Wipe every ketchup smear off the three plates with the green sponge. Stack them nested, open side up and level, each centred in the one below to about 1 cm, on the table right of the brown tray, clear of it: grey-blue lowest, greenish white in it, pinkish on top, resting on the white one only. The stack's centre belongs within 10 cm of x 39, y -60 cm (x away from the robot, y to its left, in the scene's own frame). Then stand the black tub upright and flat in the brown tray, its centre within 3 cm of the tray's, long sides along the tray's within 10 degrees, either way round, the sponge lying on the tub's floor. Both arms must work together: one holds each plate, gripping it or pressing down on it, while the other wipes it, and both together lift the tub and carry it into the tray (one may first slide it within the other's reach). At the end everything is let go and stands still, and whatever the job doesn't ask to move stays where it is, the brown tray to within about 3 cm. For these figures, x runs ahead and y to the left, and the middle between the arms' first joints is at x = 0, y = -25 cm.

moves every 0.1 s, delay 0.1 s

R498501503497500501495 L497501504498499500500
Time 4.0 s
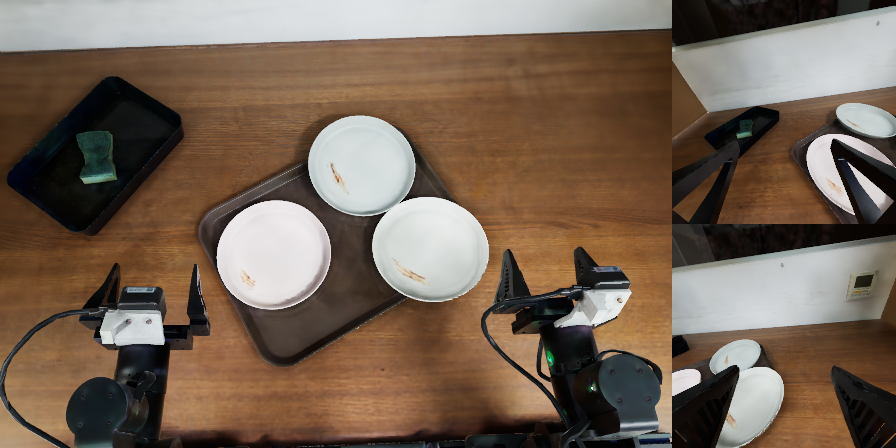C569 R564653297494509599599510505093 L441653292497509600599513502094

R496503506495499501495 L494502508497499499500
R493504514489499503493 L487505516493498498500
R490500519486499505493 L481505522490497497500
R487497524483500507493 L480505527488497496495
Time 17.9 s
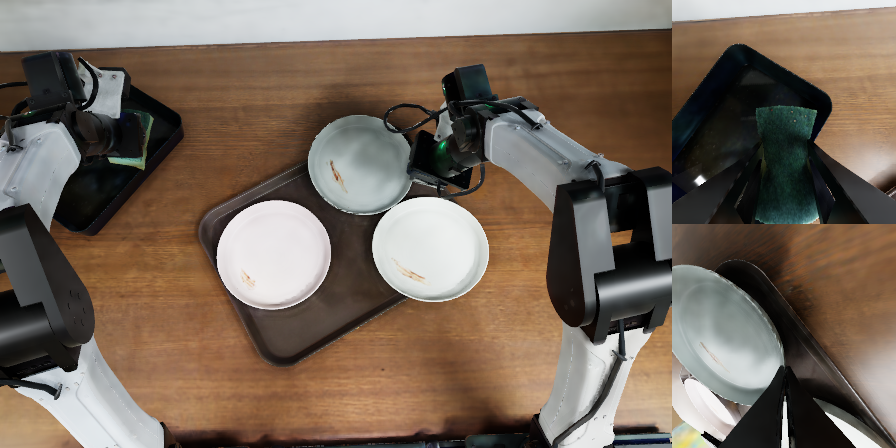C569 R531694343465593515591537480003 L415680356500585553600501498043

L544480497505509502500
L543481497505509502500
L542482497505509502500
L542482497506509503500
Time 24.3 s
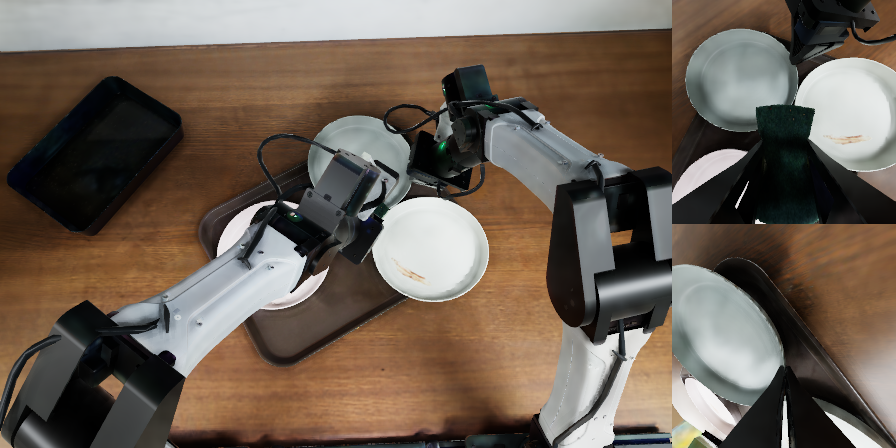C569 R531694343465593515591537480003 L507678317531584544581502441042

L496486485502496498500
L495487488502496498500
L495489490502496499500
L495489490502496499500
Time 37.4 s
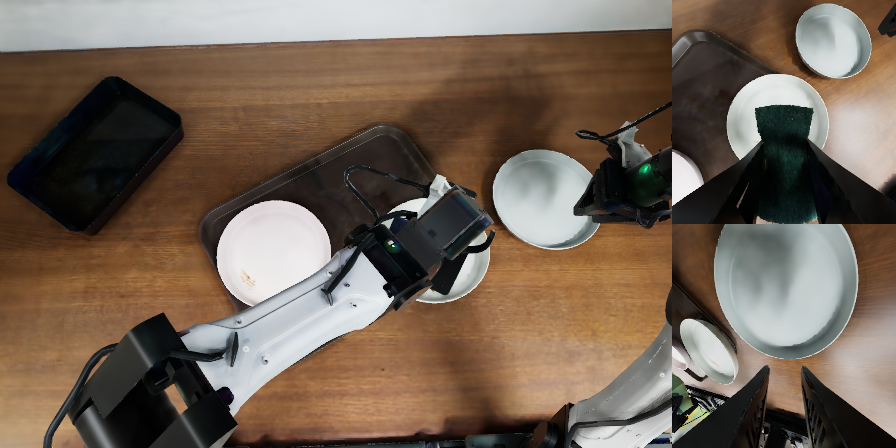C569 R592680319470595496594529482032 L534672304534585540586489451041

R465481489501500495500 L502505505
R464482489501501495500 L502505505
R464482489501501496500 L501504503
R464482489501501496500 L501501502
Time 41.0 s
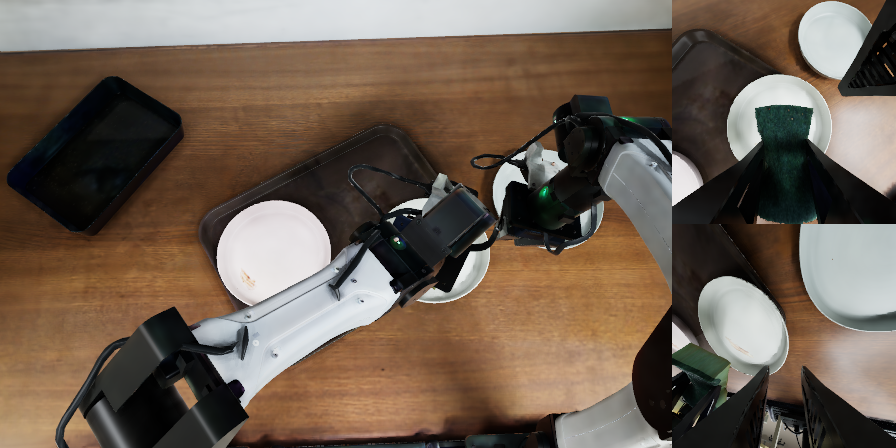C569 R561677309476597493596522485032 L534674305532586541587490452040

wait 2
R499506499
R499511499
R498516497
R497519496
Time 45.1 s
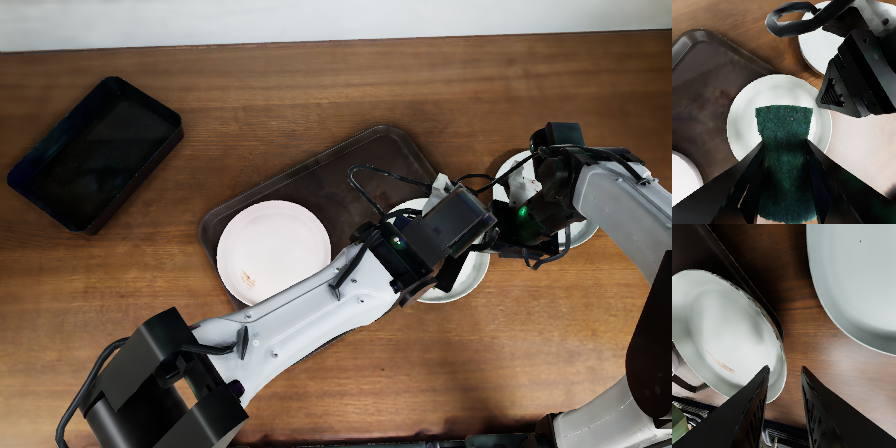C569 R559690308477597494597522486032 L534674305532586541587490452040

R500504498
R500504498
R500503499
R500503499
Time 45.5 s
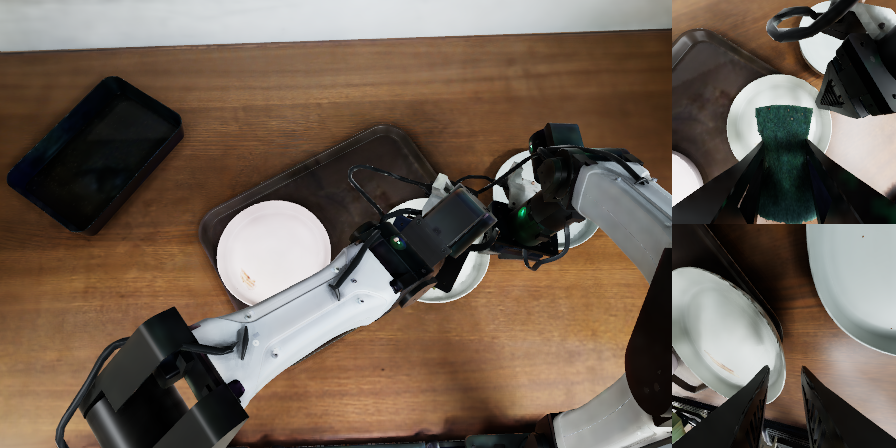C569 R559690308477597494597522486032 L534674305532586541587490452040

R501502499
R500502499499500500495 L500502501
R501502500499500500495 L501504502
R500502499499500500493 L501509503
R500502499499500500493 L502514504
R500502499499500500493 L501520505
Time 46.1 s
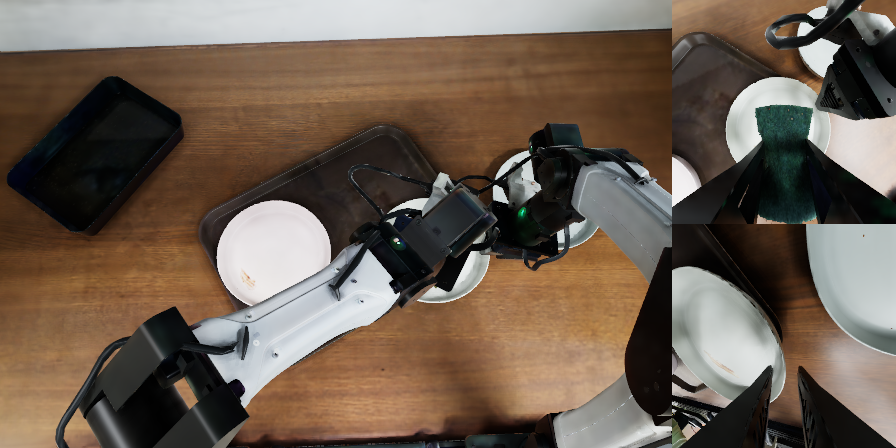C569 R559690308477597494597522486024 L535674306533585542587489452040

R500502500499500500493 L500523506
R500502500499500500493 L500523506
R500502500499500500493 L500522506
R500501500500500500494 L499522507
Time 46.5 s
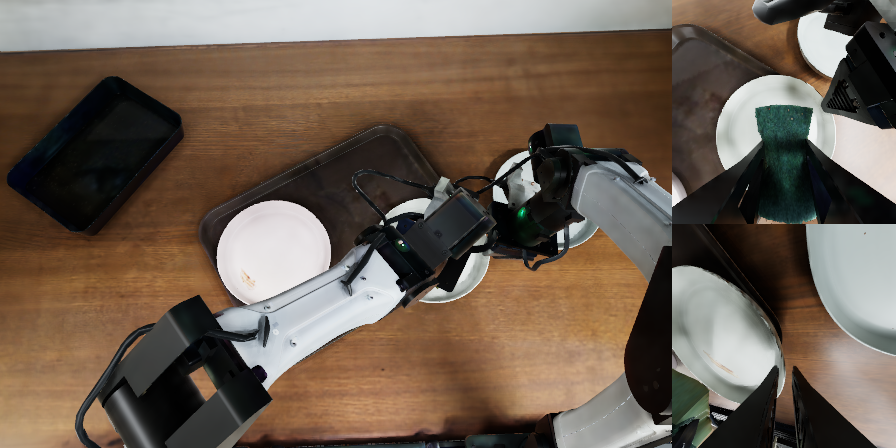C569 R559690308477597493597522486014 L536679307533585541587489452040

R500501500500500500495 L499522506
R500501500500500500495 L499524503
R500501500499500500495 L499525500
L500527497
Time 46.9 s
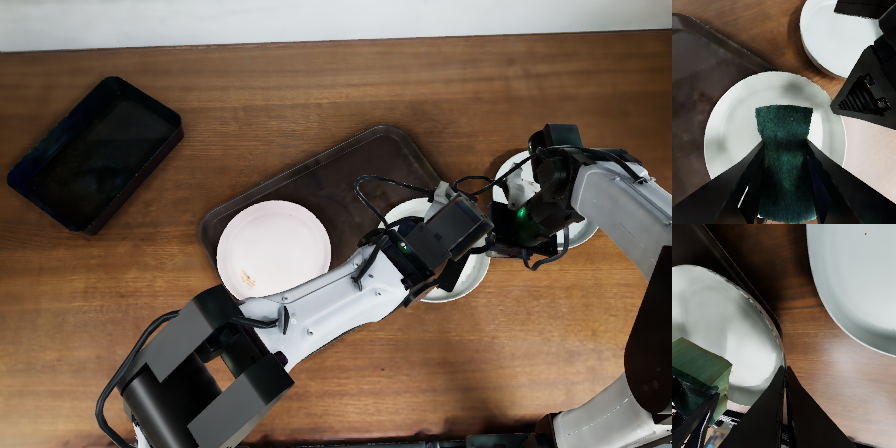C569 R559691308477597493596522486003 L537685308534585541587489452040

L501527494
L501524493
R500501500500500500506 L503521490
L498515495
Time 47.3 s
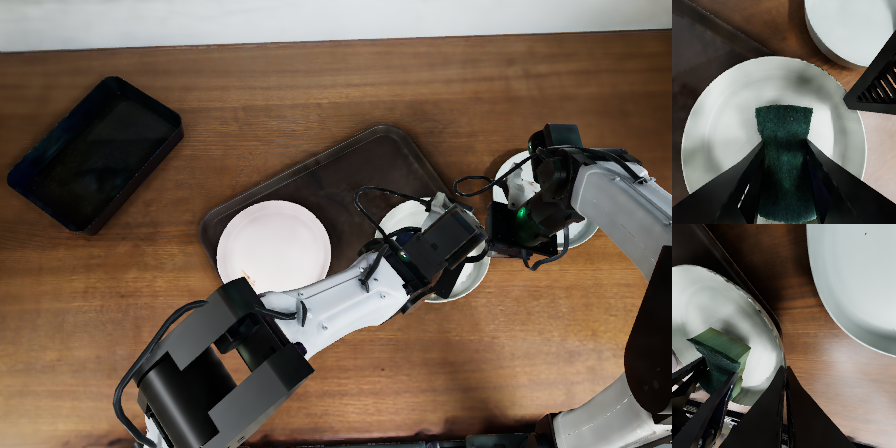C569 R559691308477597493596522486003 L538691307533585541587489452040

L491513499
L484514504
L478514508498500503500
L476514515497500503500
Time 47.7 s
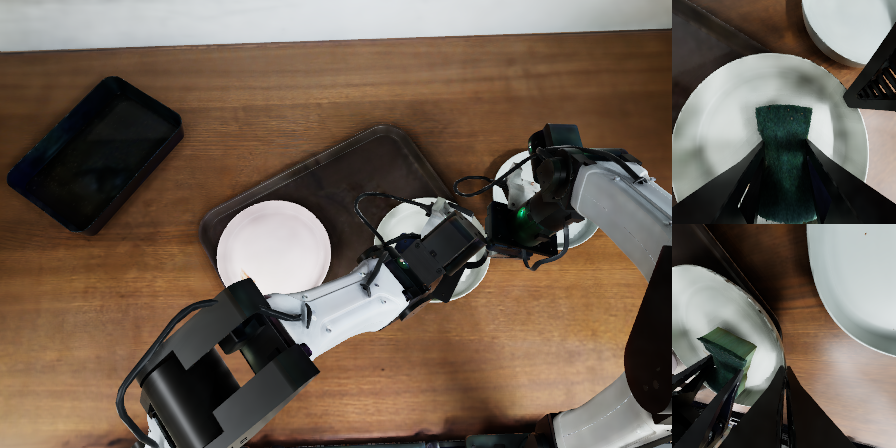C569 R559691308477597493596522486003 L538692307535584542586488451040

L474515522497500504500
L478514515498499505500
R501500498 L482514509500499506500
R502500498 L489513497500499506500
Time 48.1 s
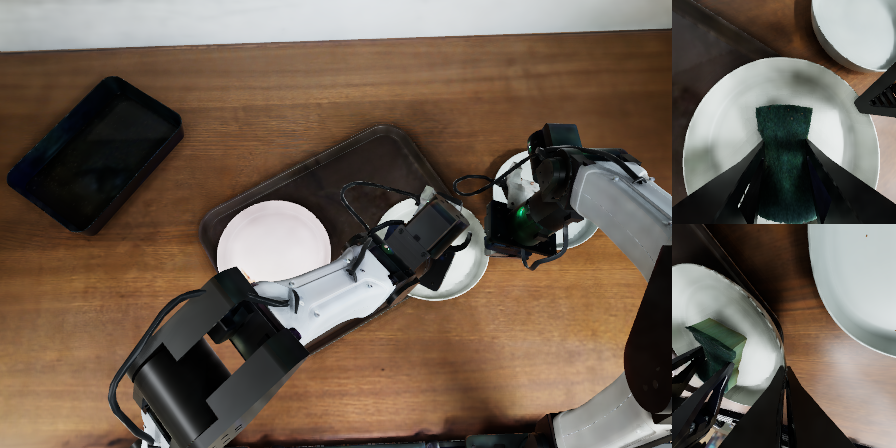C569 R558691308476597494596523485003 L535693310537584540586485451040

R502500498 L495512486500499506500
R502500498 L502510483499499506500
R501500498 L508509480498499505500
R501500498 L508508483497499503500
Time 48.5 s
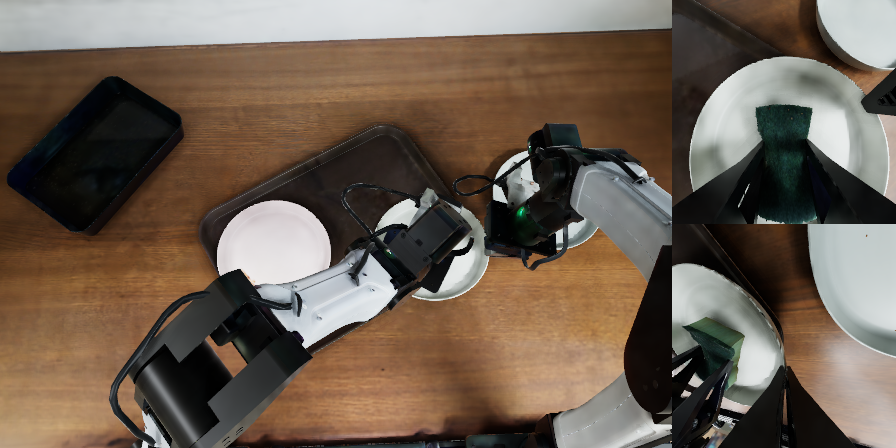C569 R558691308476597494596523485003 L535693310534584543587490452040

R501500498 L508507485496500501500
R502500498 L499509492495501501500
R501500498 L491510497495502501500
R501500499 L488511505495502501500
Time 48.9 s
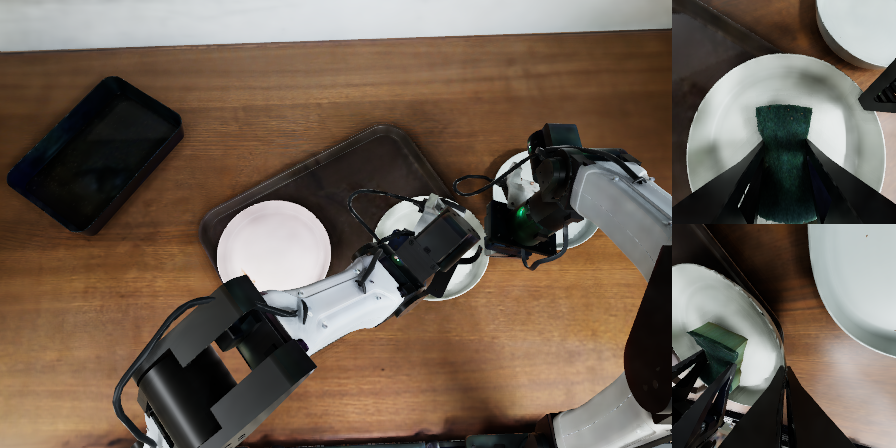C569 R558691308476597494596523485003 L535693309532584545588492453040

L486512511496502501500
L484513516497502502500
L483514518497501503500
L486507514498501504500
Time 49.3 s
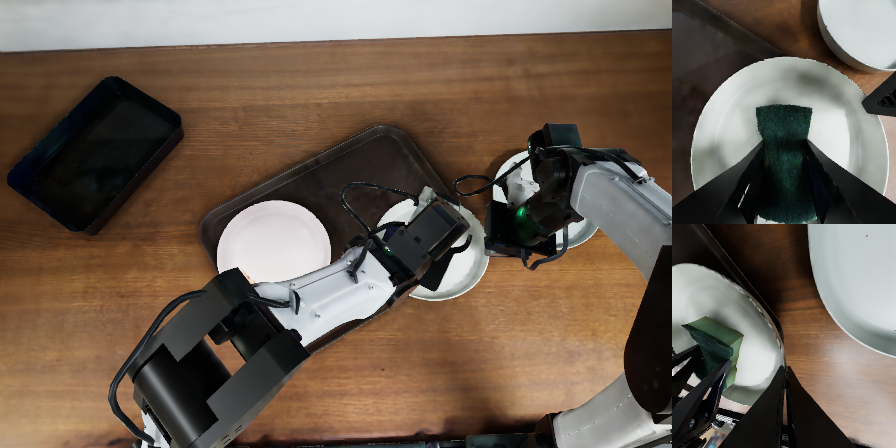C569 R558691308476597494596523485003 L534693311535584542587488452040

L490500509499501504500
L492484506499500504500
L493469506
L496470508
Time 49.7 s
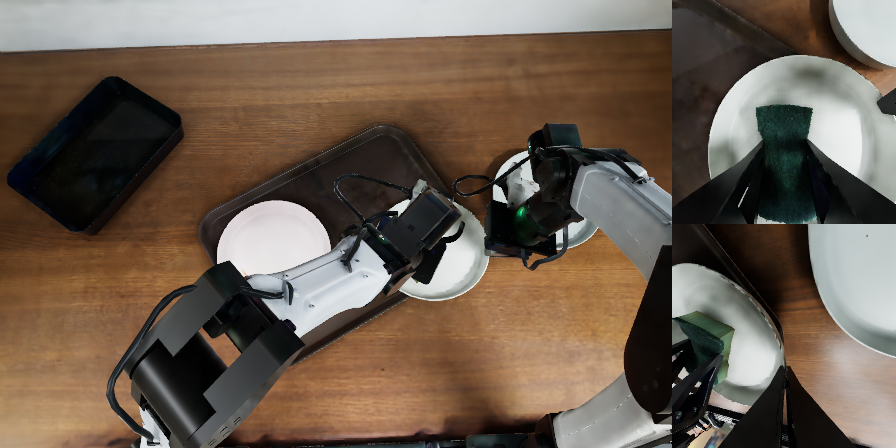C569 R558691308476597494596523486003 L531693312531587538587490452040

L491464509505500498500
L486458508506500497500
L474460503506500498500
L465469498505500499500
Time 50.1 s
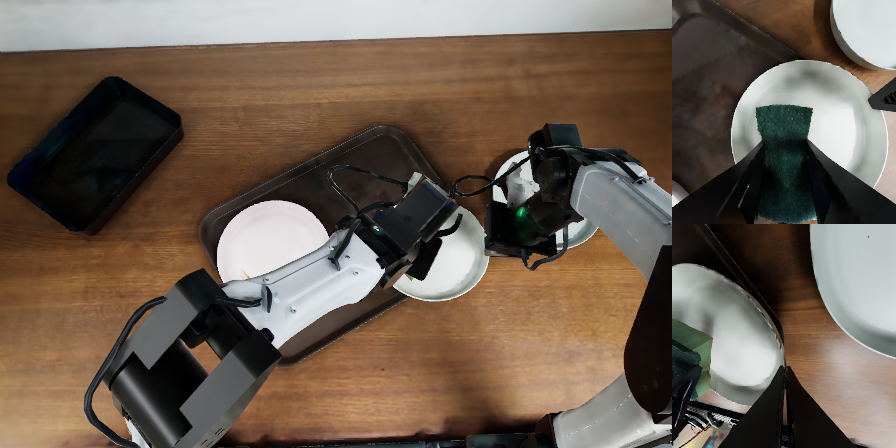C569 R558691308476597494596523487003 L527686312531587539587491452040

L460479494503501501500
L459483493503502501500
L461482493503502500500
L466482493503502500500
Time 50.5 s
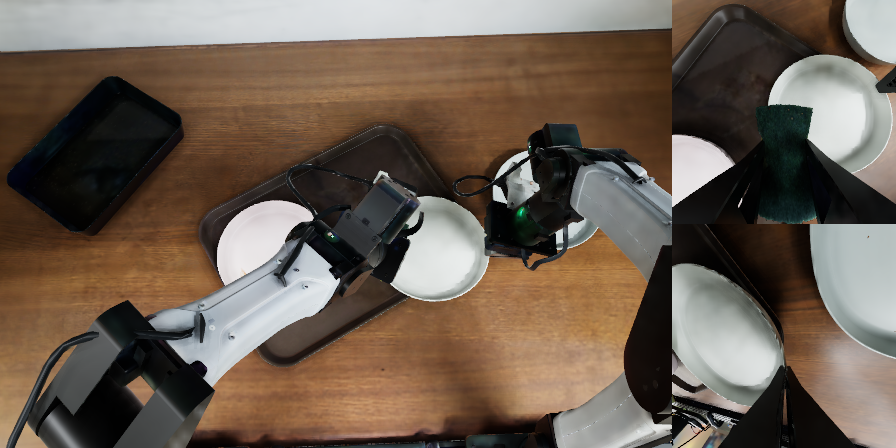C569 R558691308476597494596523487003 L514681310529586541588493454040

L475484495503502500500
L479487495503503500500
L481490495502503500500
L482490496
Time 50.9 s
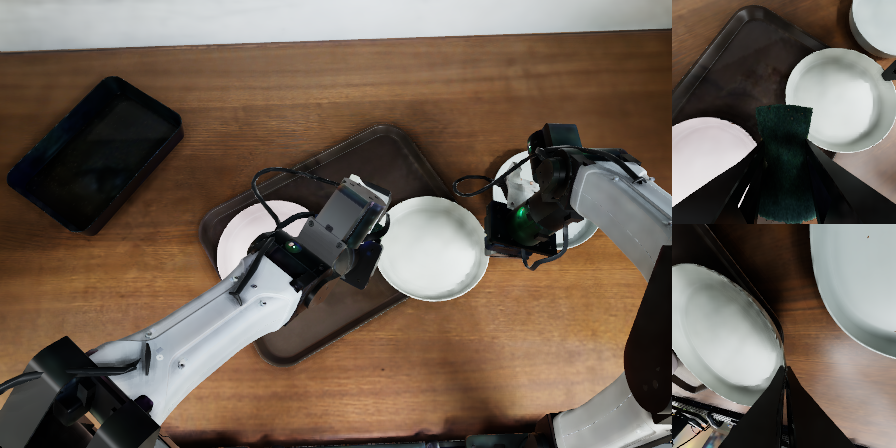C569 R558691308476597494596523487003 L506678308529586543588494453040

L485490498
L488491498
L491492498
L491492498
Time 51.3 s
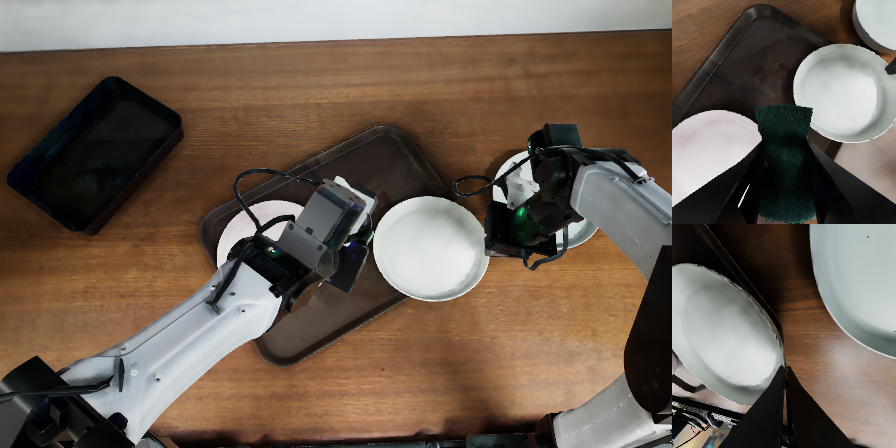C569 R558691308476597494596523487003 L502677307529585543588494453040

L490492498
L489491498
L491492499502501500500
L494493499
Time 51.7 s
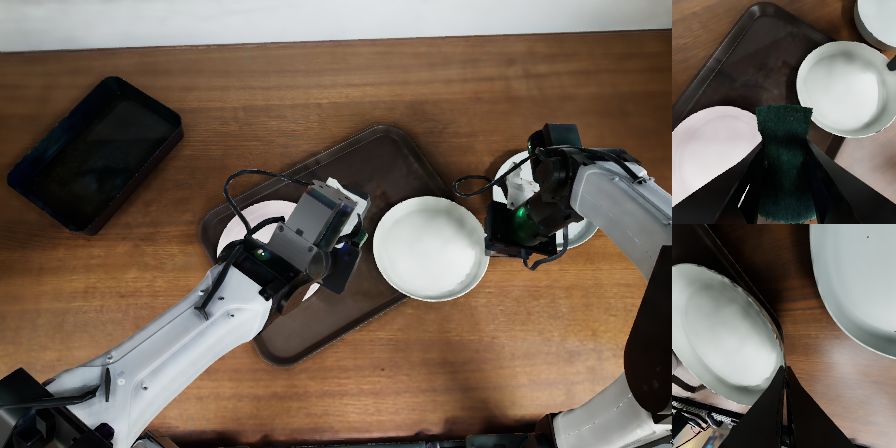C569 R558691308476597494596523487003 L499676306529585543588494452040

L496494500
L496493501
L497493501
L497493501
L497493501
L497493501
L497493501
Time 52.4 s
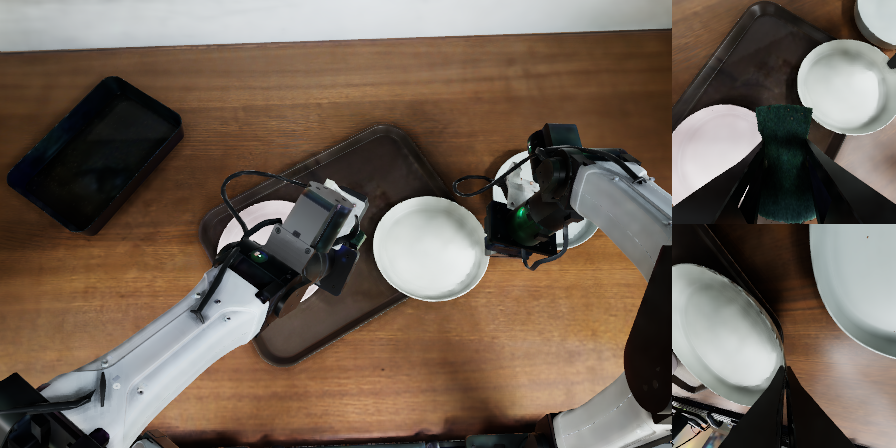C569 R558691308477597494596523487003 L499676306529585543587494452040

L497495501
L498497501
hold
hold
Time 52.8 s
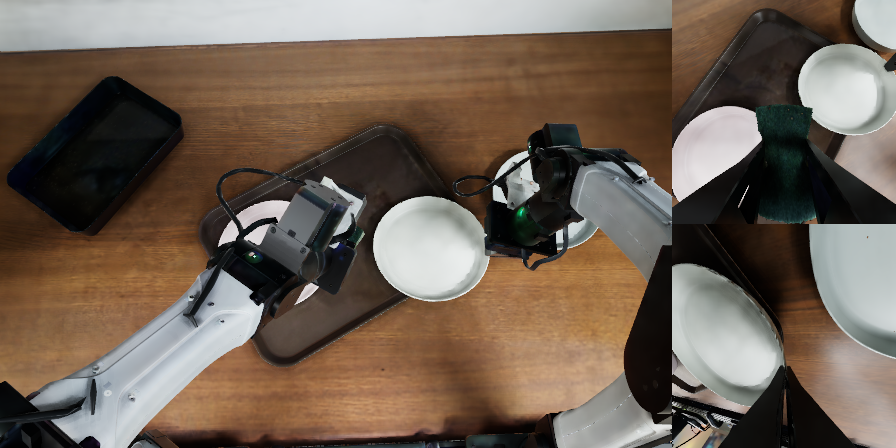C569 R558691308477597494597522487003 L498675306530585544587495452040

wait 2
R500495500
R500489500500501501500
R503479502501502501500
R504469505503503502500
R511462514506504502500
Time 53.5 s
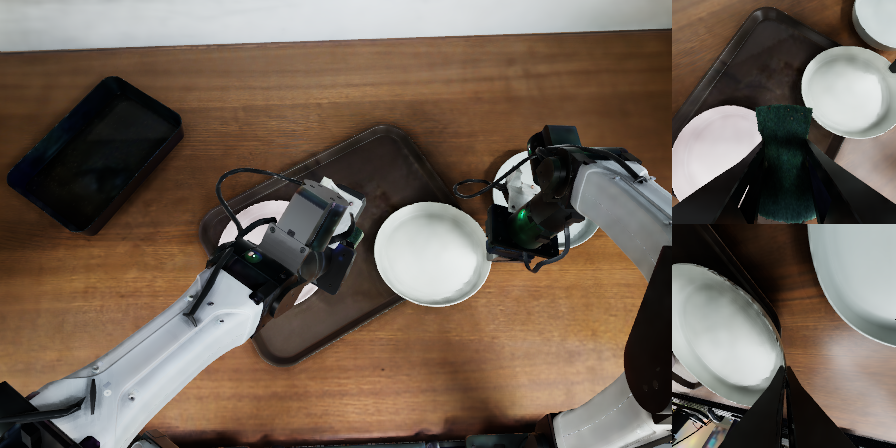C569 R559690305478597489597520485003 L498675306530585544587495451040

R517456524510505504500
R524460529512505505500
R528467529512504505500
R530473527511502505500
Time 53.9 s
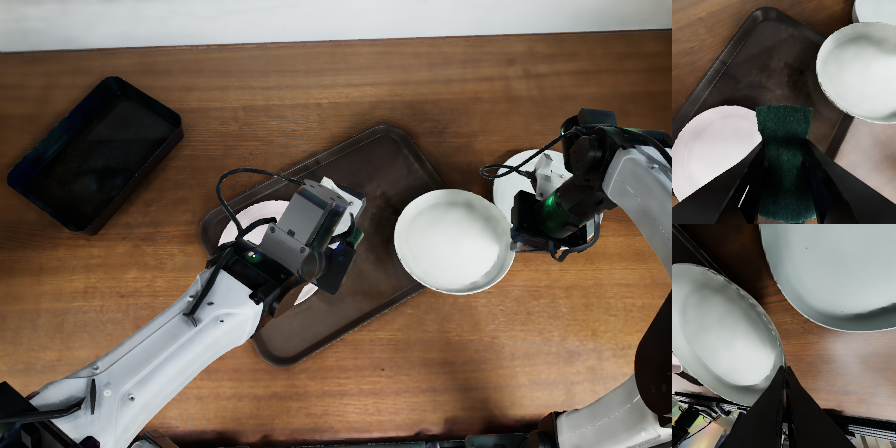C569 R569681309478597493595519477003 L498675306530585544587494451039

R530477527510501506500
R531485526508501506500
R531490526508500507500
R530493526508500507500
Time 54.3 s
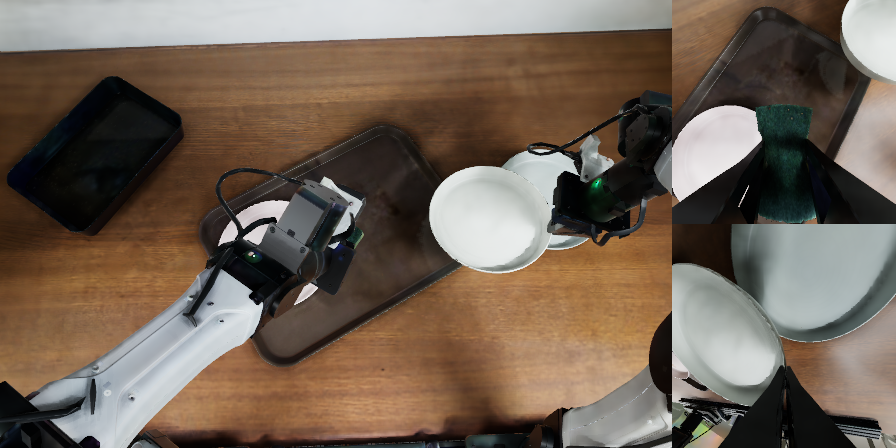C569 R581678314478598497594520474003 L498675306530585544587494451039

R530494527509500507500
R530495527509501507500
R530496526508501507500
R518494521508500506500
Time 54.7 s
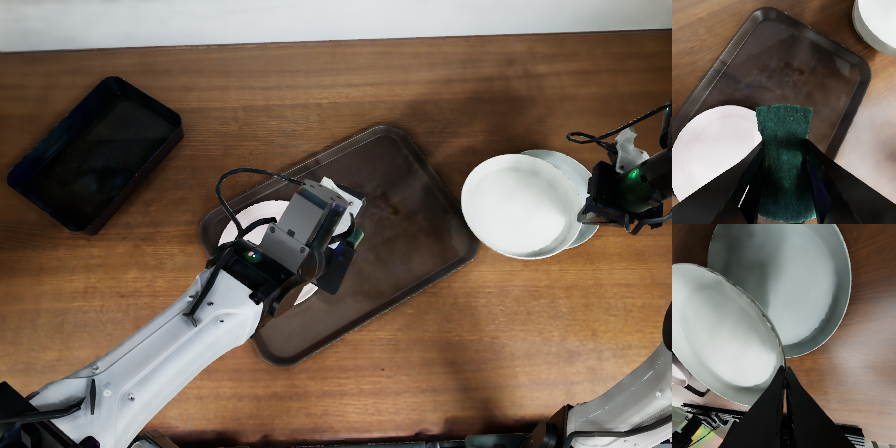C569 R593680319477597500593522470003 L498675306530585544587494451039

R515495521508499506500
R514494521508498506500
R516495522508499506500
R510494517507499505500
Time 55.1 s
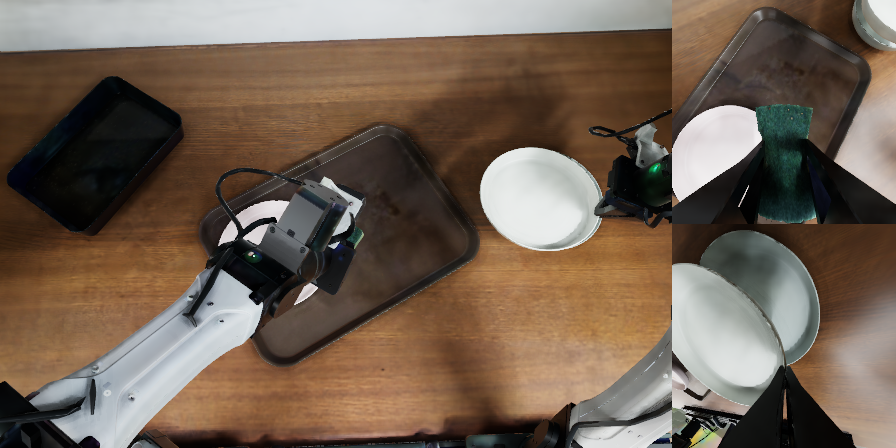C569 R601682322476597502592524469003 L498675306530585544587494451039

R507494516507499505500
R506493517507498505500
R507494517507499505500
R506494516507499505500
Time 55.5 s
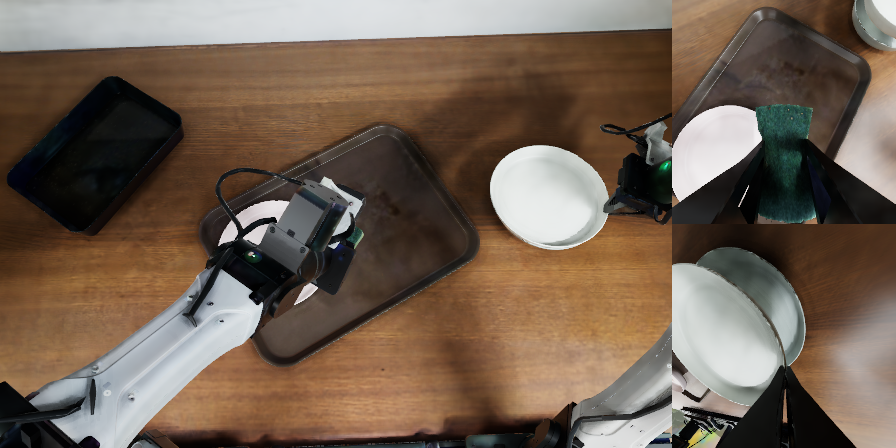C569 R605683324475597502592524470003 L498675306530585544587494451039

R504493515507499505500
R502492514507499505500
R502492514507499505500
R503493514507499505500
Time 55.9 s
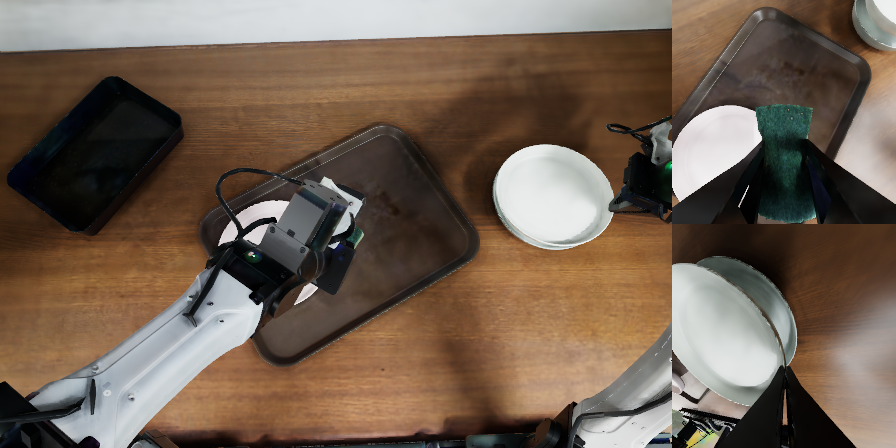C569 R607684324475597502592524470003 L498675306530585544587494451039

R503493515507499505500
R501492513507499505500
R498491513507499505500
R497490513507499505500
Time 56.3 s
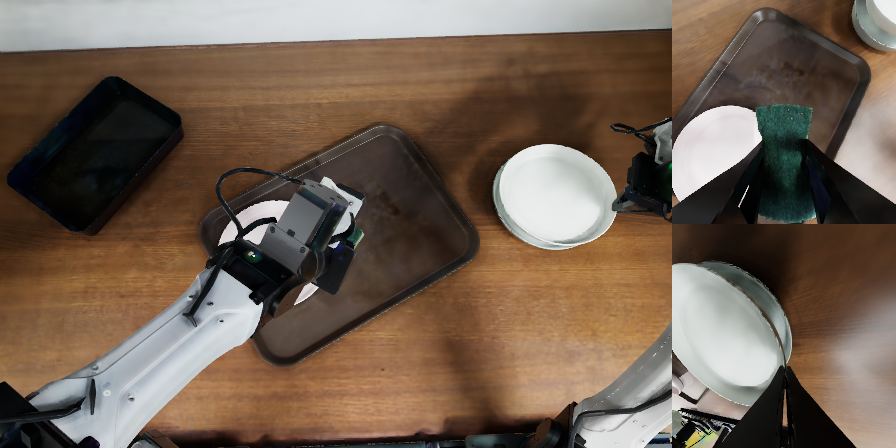C569 R609685325475597502592524470003 L498675306530585544587494451039

R497490513507499505500
R497491512506499505500
R497491512506499505500
R497491512507500505500
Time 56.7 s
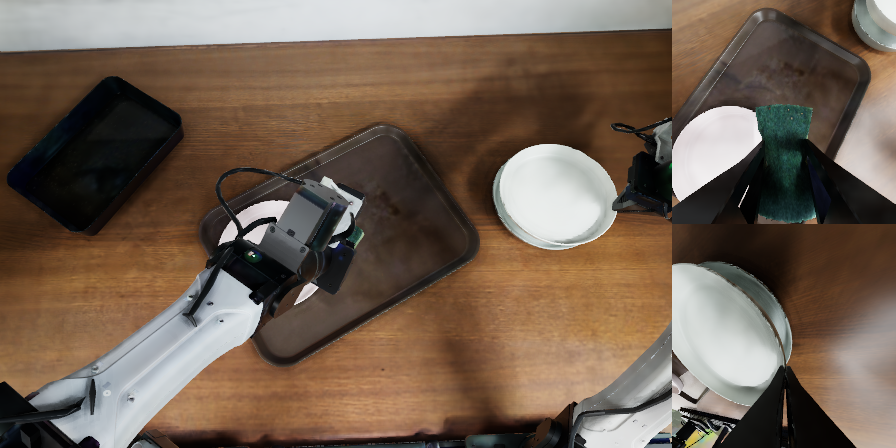C569 R609685325475597502592524470003 L498674306530585544587494451039

R497491513507500504500
R497491512507500504500
R497491512507500505500
R496491511506500505500
R497491512506500505500
R497491512507500504500
R497491512507500504500
R497491512507500505500
R496491511506500505500
R497491511506500505500
R497491512507500504500
R497491512507500504500
R497491512507500505500
R496491511506500505500
R497491511506500505500
R497491512507500504500
R497491512507500504500
R497491512507500504500
R496495511508500506500
R496499510509500507500
R495504510509500508500
R494507507507499508500
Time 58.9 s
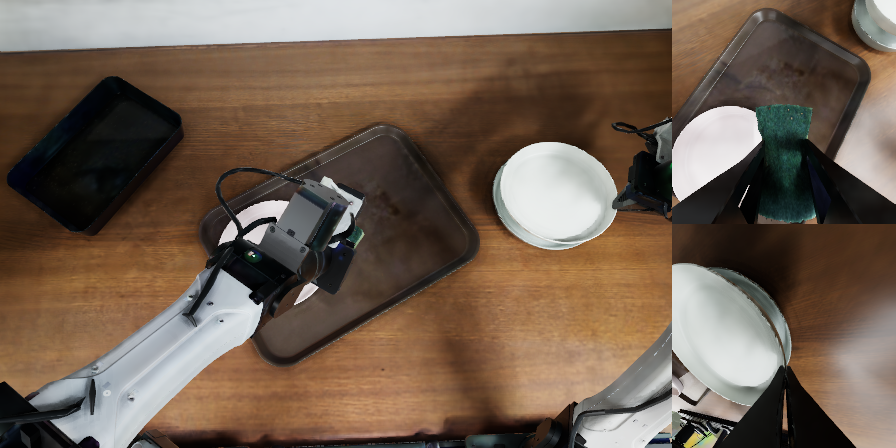C569 R610686326474596505592526470003 L498674306530585544587494451039

R493507507507499507500
R493506507507499507500
R492505506505499507500
R493504507505499507500
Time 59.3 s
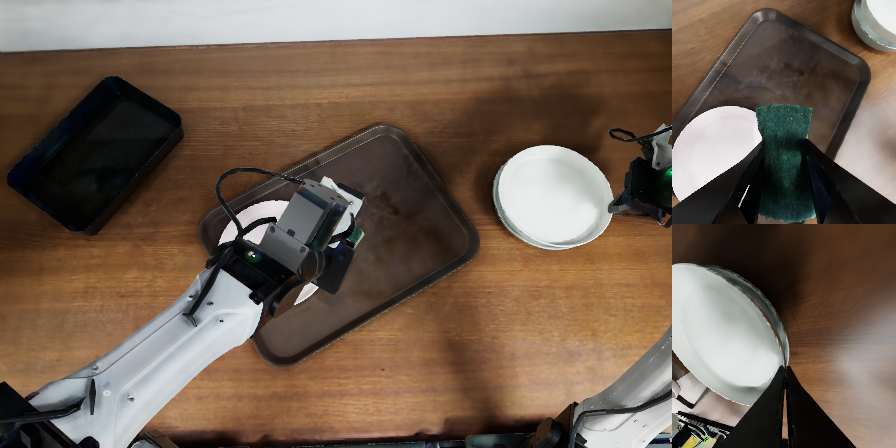C569 R609689326473596506592527471003 L498674306530585544587494451039

R494506508506499506500
R494504507505499506500
R493503506505499506500
R494503507505500506500
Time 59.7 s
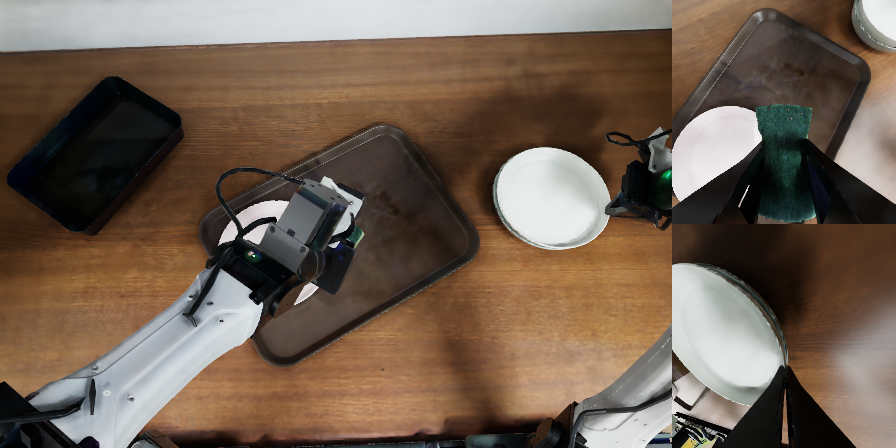C569 R609691326473596507592528471003 L498674306530585544587494451039

R494502506505500506500
R494500506504500506500
R494499506504500506500
R494498507504499506500
